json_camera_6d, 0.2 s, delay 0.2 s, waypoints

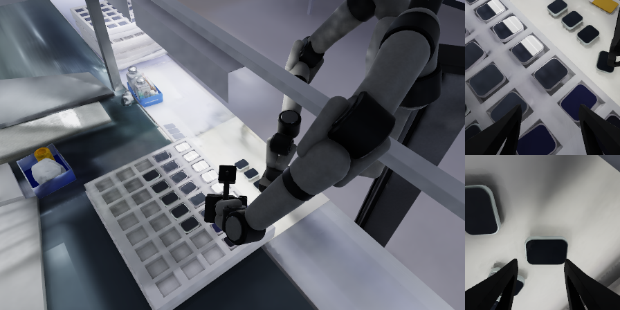R 124 121 1029, 0 70 71, -41 65 -64, 45. L -12 132 889, 5 -2 100, 100 5 -5, 55. Camera 846, 0 -70 -71
{"right": {"position": [0.124, 0.121, 1.029], "rotation": [0.910, 0.297, -0.289, -0.414, 0.647, -0.640], "gripper": 0.045}, "left": {"position": [-0.012, 0.132, 0.889], "rotation": [0.052, -0.998, -0.021, 0.997, 0.053, -0.051], "gripper": 0.055}}

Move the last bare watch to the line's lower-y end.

{"right": {"position": [0.124, 0.127, 1.031], "rotation": [0.916, 0.290, -0.277, -0.401, 0.655, -0.640], "gripper": 0.062}, "left": {"position": [-0.013, 0.132, 0.889], "rotation": [0.050, -0.999, -0.020, 0.998, 0.051, -0.049], "gripper": 0.054}}
